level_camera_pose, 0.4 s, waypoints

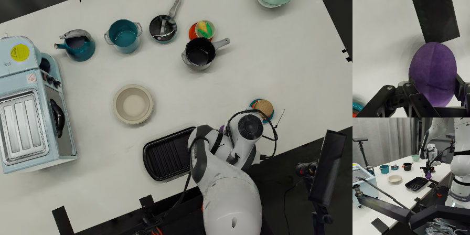R 194 1077 79, 0 100 0, -100 0 2, 51. Camera 1113, 0 99 14, 100 0 0
R548769270500600500400500502051

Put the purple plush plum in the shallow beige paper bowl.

R546754270500600500400500502011
